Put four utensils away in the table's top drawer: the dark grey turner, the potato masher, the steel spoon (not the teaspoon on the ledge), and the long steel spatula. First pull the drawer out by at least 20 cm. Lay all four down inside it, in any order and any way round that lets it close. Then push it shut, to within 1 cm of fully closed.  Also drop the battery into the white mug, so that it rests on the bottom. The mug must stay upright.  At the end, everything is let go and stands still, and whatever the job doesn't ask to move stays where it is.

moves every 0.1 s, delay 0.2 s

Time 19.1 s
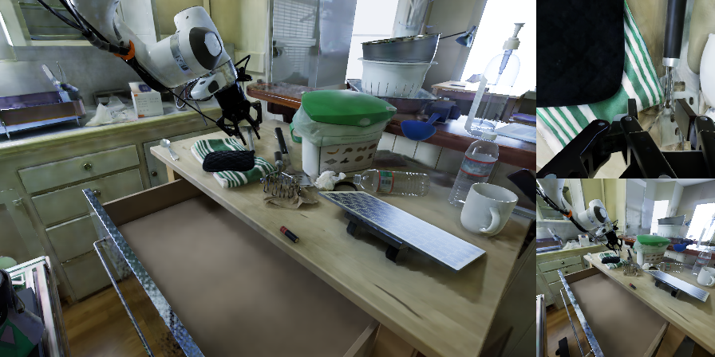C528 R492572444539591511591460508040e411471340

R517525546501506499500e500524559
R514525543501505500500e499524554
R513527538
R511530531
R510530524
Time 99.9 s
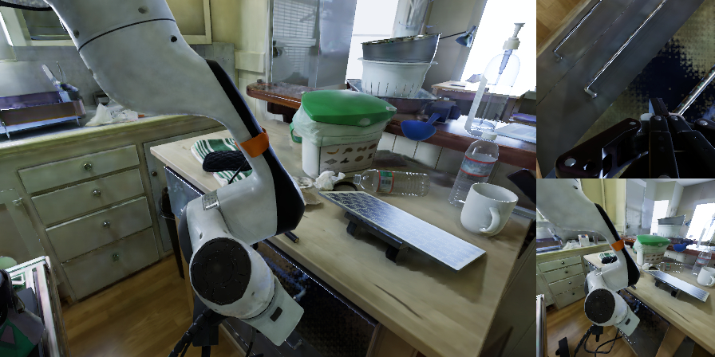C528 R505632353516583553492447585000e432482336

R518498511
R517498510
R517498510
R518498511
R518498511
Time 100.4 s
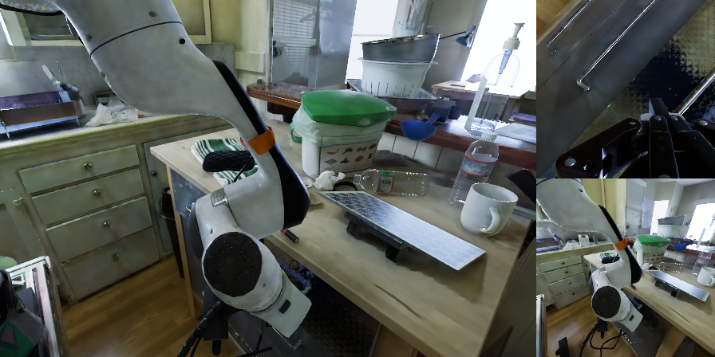C528 R508632356517583554490448584000e433483338

R516498509
R514498507
R512498505
R510498504
R509498503
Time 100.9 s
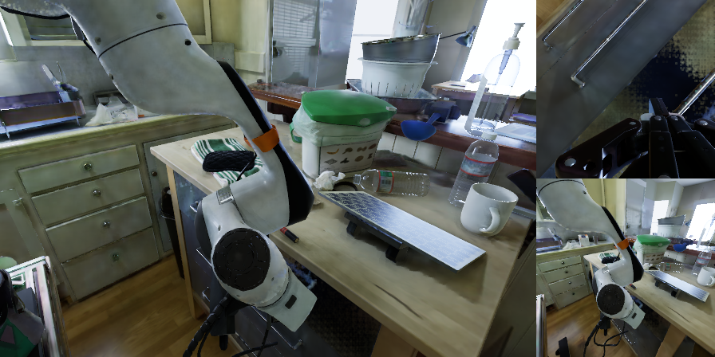C528 R511632358517583553490448584000e434484339

R507498503
R505498501
R504498501
R504498501
R504498501
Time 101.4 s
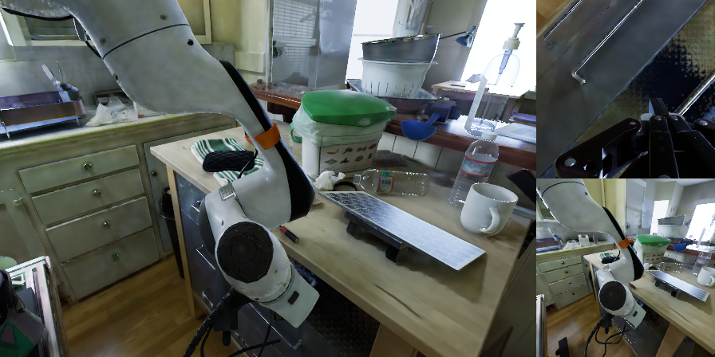C528 R512632359518584552491449585000e434484340

R504498501
R504498501
R503498502
R503498502
R503498502
R503498502
R503498502
R492495492499505503500
R482492482497509506500
R481492482497508506500
R469482476496510510534
R457473471495513513534
R455459473493515516530
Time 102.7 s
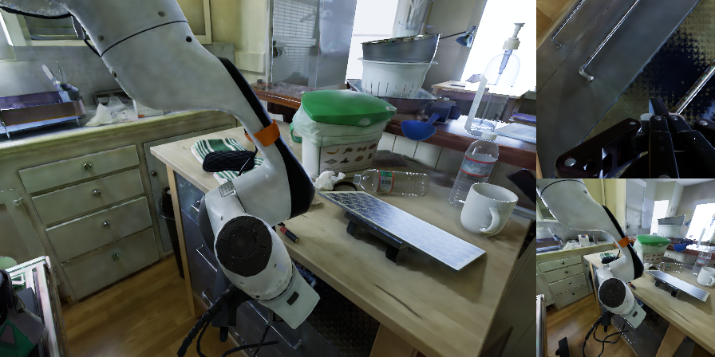C528 R513631357520585549500451587002e433483339

R457447479493516517521
R461440488494516516511
R464438492494516515500
R464440493495516516500
R464443492495516516500
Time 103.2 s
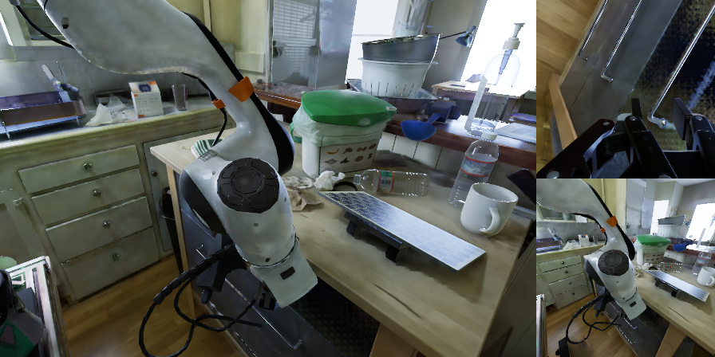C528 R511615351515592537525460588034e420474335

R465446494495517518500
R466448495495518520500
R474458502494518521500
R484467507493519522500
R494485512492517521500
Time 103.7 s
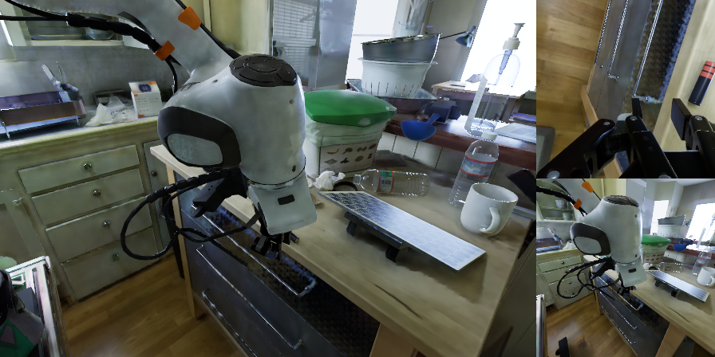C528 R510590352509595528551471581034e405467325

R500500515491514520500
R503512512491511518500
R501519505491508516500
R500522500492506514500
R497521497493504513500
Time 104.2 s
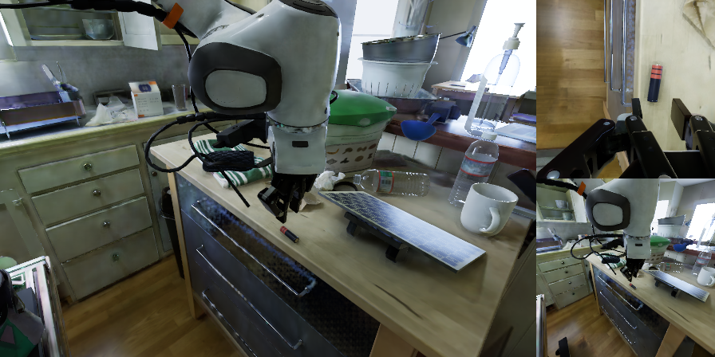C528 R513579361499597525571483568034e405467326

R495519496494503512500
R493517496495502511500
R491515496495502511500
R490515496496502511500
R489514496496502510500
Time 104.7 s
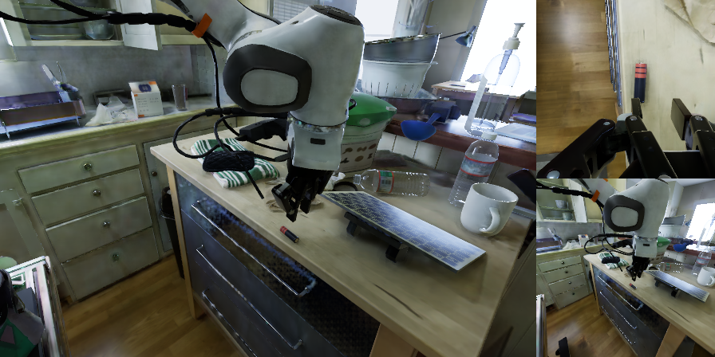C528 R519582365495598521577491563034e413470333

R489514495497502510500
R487514494497501509500
R486514492498500509500
R484513490498499508500
R482513489498499508500
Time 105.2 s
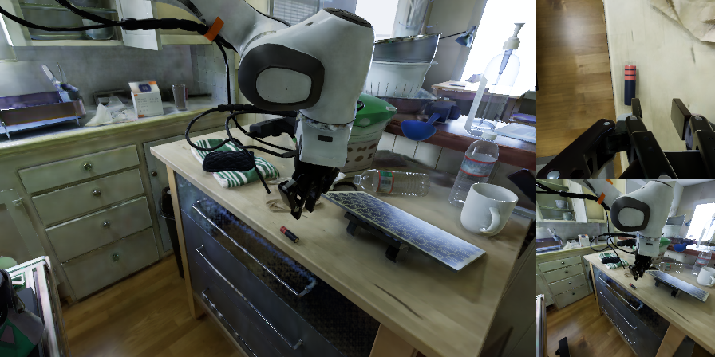C528 R521582367492598519579494561034e416472335

R481512488498499508500
R481512488498499508500
R485510488498499506500
R490508489498500504500
R494504491
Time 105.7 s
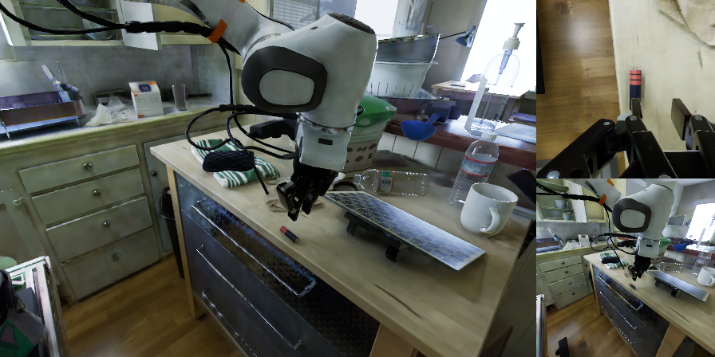C528 R519584367488598518579498561034e417472336

R496502494
R497500497
R498499498
R498499499
R498499500
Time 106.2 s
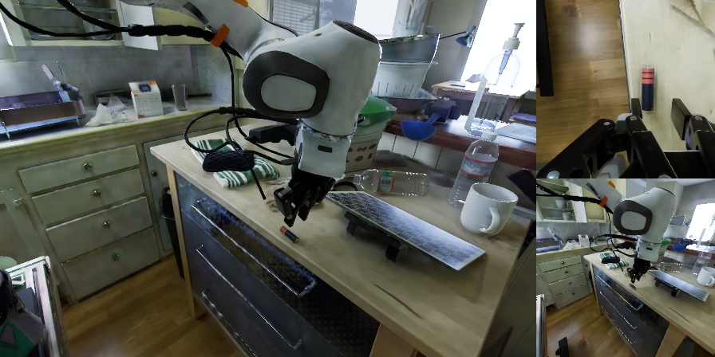C528 R517586365485597517580501561034e418473336

R498499500
R498498501
R499498501
R499498501
R499498501
R499498501
hold
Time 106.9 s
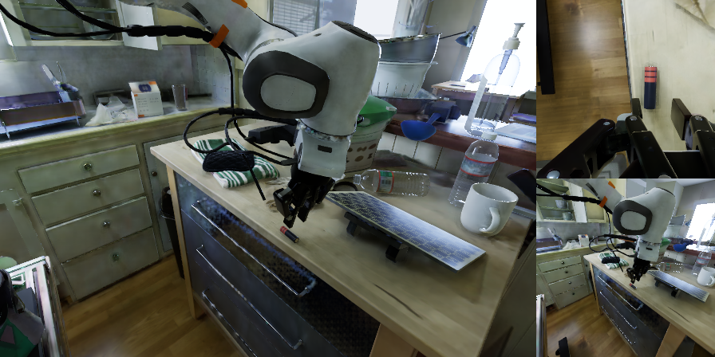C528 R517586364485598516579502561034e418473336

hold
hold
hold
R501501501
R502501500
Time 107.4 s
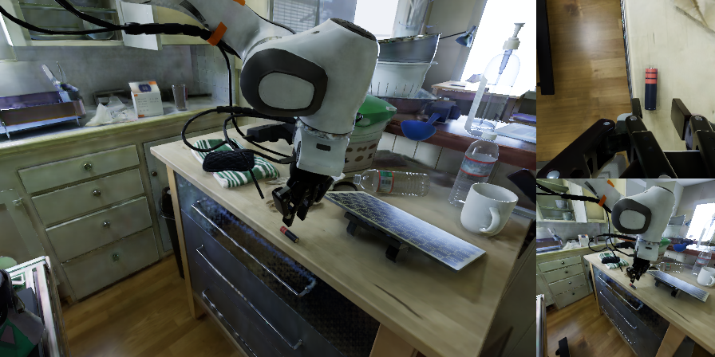C528 R516585365485597517579501561034e417472336

R502501500
R500510504
R498520507499501499500
R497525508
R497527509
R499527507
R502526506
R503524506
R504522506
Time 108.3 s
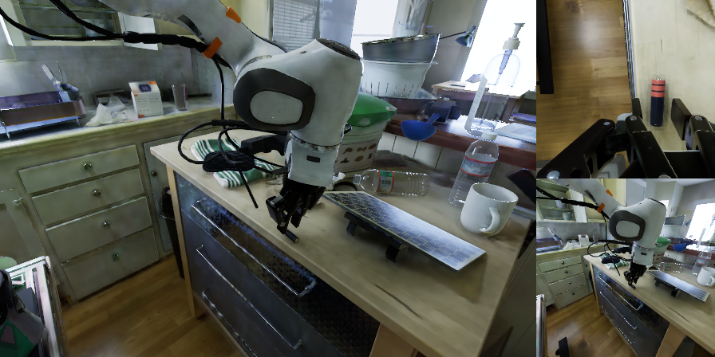C528 R514592366486598515578502562034e418473337

R505517506
R505512506
R506508506
R506506505
R506505505502502499467
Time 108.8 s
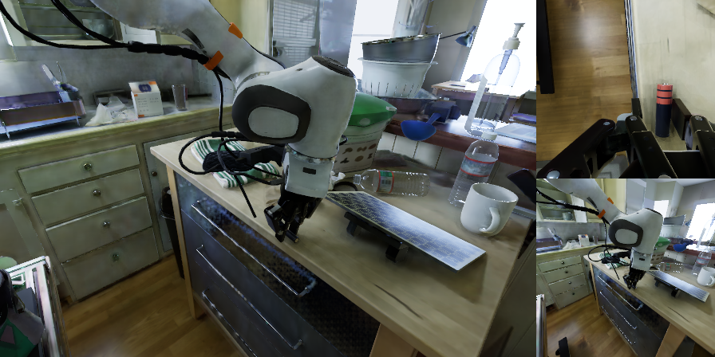C528 R513597366486598514579503562034e419474339

R506505505502502499467
R505505504502501500470
R503504503501500500480
R502503502500499500486
R502503500500499500486
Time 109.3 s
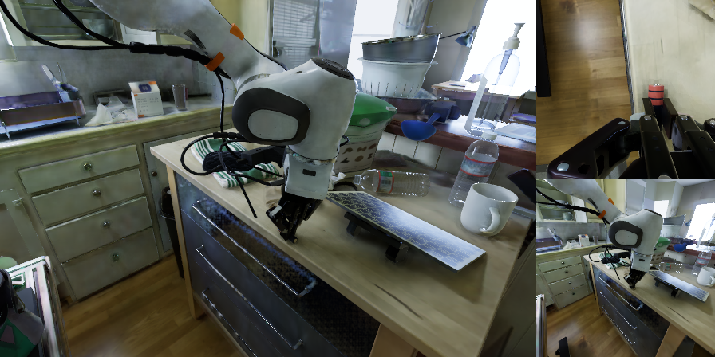C528 R514597368487598516580501560014e419474339

R503490497500499500486
R503476494
R502455491
R499436488
R494428486
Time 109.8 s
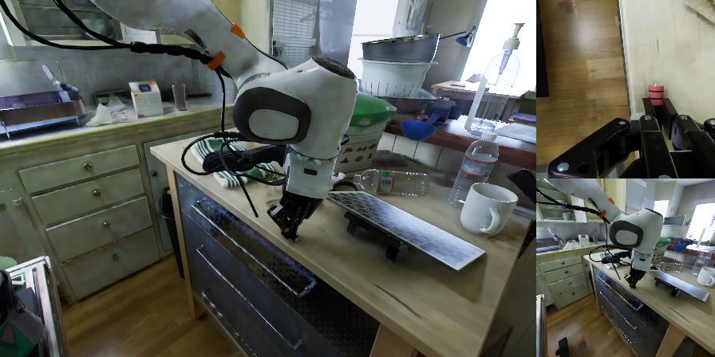C528 R515596368488598517580500560014e419474338

R489427486
R487445488498501502490
R487465489497502503490
R488481489497502503490
R489489489496502503490
